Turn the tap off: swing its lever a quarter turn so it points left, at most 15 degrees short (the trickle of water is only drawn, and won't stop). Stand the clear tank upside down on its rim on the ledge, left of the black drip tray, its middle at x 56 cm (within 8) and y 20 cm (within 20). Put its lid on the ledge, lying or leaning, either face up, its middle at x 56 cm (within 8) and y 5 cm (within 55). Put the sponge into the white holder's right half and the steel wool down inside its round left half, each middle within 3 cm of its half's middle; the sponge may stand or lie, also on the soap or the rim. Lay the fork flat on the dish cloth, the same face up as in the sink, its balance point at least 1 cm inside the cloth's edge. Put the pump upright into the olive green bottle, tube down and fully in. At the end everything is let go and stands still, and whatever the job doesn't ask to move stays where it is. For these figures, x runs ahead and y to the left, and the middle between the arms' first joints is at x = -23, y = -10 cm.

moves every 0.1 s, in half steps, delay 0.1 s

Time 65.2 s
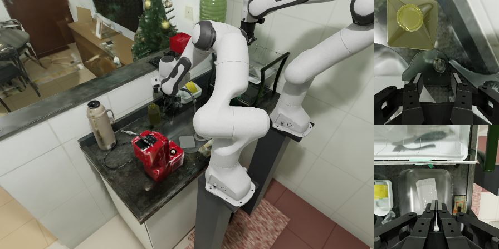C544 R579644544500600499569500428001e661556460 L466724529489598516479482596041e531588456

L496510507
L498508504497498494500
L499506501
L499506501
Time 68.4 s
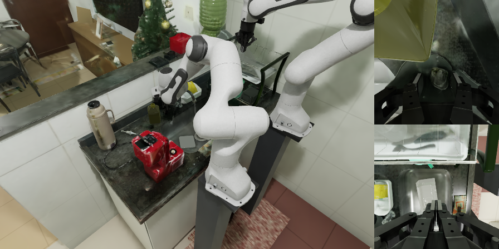C544 R579644544500600499569500428001e661556460 L464743532491599515477484596041e526604463

hold
hold
hold
hold
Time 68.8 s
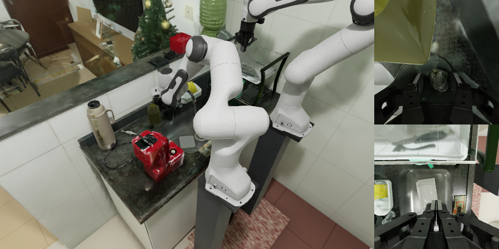C544 R579644544500600499569500428001e661556460 L464744532491598515478483596041e526605463

L501498499500500500460
L501498499500500500460
L501498499500500500462
L501498499500500500471
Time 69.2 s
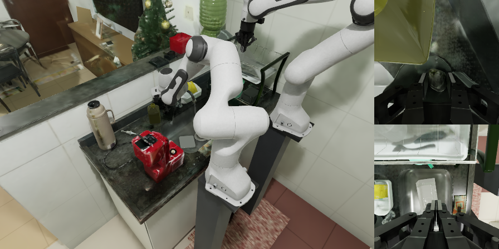C544 R579644544500600499569500428001e661556460 L464744532491598515478483596025e526605463

L501498499500500500479
L501498499500500500479
L504468493500500500479
L506440489
L509414483
L512398475
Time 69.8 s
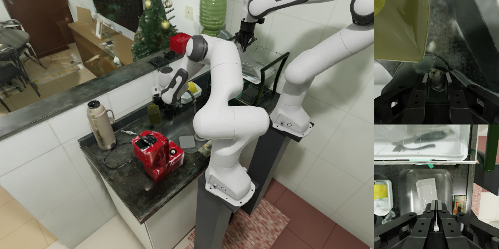C544 R579644544500600499569500428001e661556460 L464741533490598516478482596021e526603462

L517406468
L520420465495500494490
L518448464493500496490
L514470465492500494490
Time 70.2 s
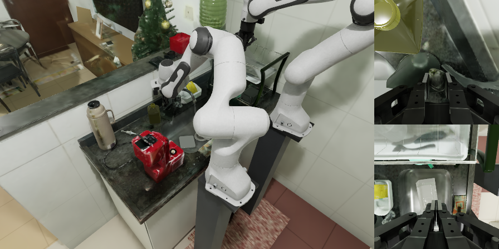C544 R579644544500600499569500428001e661556460 L464729534489598519479479595021e529595459

L513486466493498496490
L511492471493498496490
L508492473493498496490
L509490478493500496490
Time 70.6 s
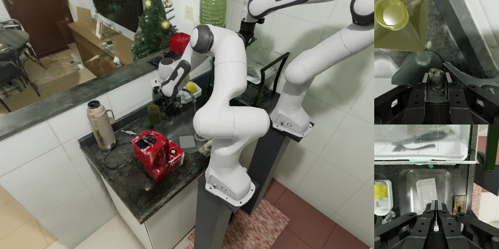C544 R579644544500600500569500428001e661556460 L465728532489598518478480596021e530593458

L508490482494498497490
L505490487
L504494493
L503498497
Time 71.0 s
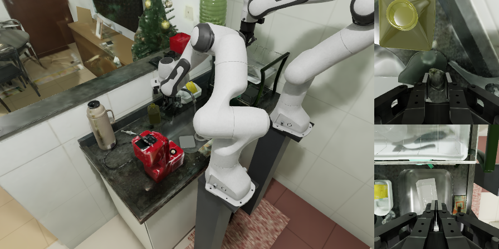C544 R579644544500600500569500428001e661556460 L466726530490598516478483596021e530591457

hold
L499504501
L497504503
L497504503
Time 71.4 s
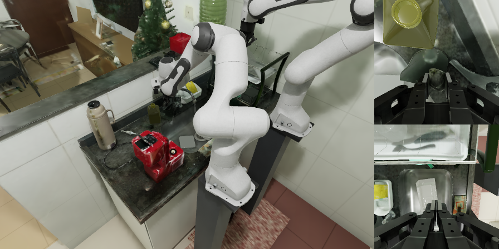C544 R579644544500600500569500428001e661556460 L466726529491598515477483596021e531590457

L497504503
L497504503
L497504503
L497504503
L497504503
L493462498499496501490
L492420494500494503490
L490370490500488503490
L498332483500486500490
L512312483500484497490
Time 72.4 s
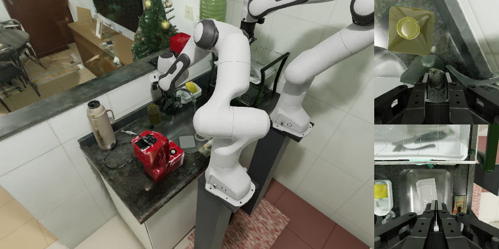C544 R579644544500600500569500428001e661556460 L463716530487598514475483595021e533586454

L525308485500482497490
L557338520500480497490
L586372554500480497490
L610424592501482499490
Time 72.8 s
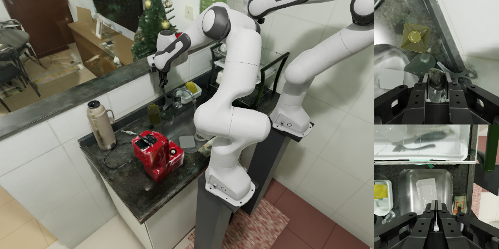C544 R579644544500600500569500428001e661556460 L464689531484598512466483593021e540574445

L617460620499484501490
L614492634497484503490
L603510642497484506490
L582560634497486506490
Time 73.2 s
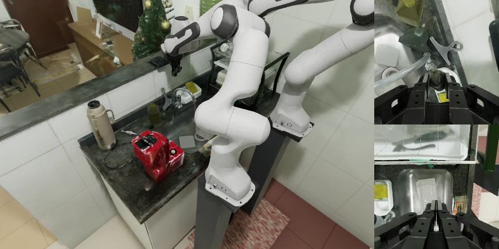C544 R579644544500600500569500428001e661556460 L483679547485598512458483589020e547575444

L565602625497488506490
L538648596497492506490
L517678574
L501686557
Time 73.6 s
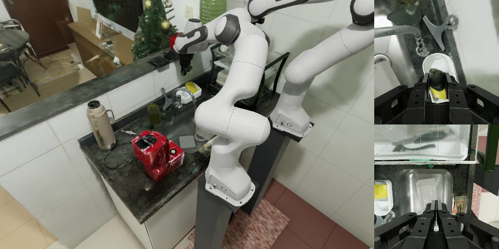C544 R579644544500600500569500428001e661556460 L495691561481598508454484587020e551588454

L494680552
L494650549506500497490
L495622548507500496490
L497592547507500496490
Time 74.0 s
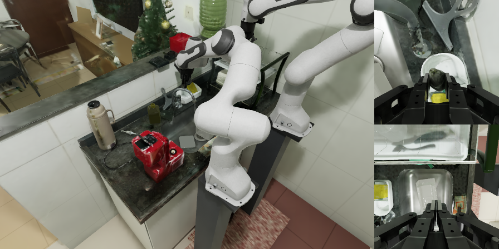C544 R579644544500600500569500428001e661556460 L495717563480598505453486587020e550604462

L496572545510500496490
L494562544510500496490
L493562539510500496490
L493564537509500495490
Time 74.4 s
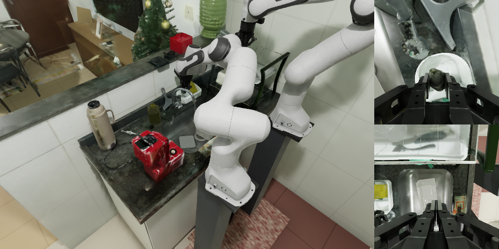C544 R579644544500600500569500428001e661556460 L494728565480598505454486587020e548613465

L492568535509500495490
L492566535509500495490
L492564535510500496490
L496548534510500496490
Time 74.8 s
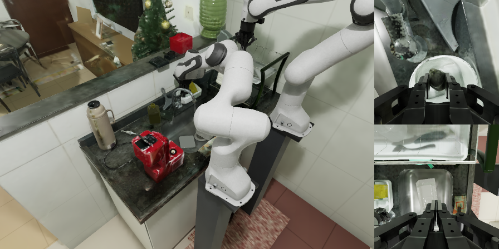C544 R579644544500600500569500428001e661556460 L493736566480598505454486588020e545620467

L500532533510500496490
L502516531509500495490
L503508530509498495490
L503506527509498495490
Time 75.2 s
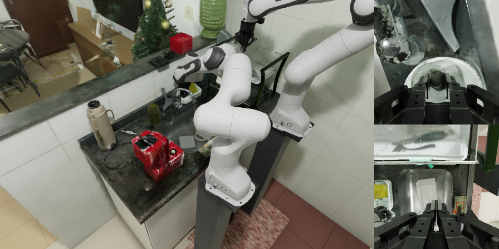C544 R579644544500600500569500428001e661556460 L492741567479598506454485588020e544624468

L502506520507498496490
L501508513
L500506506
L501504501
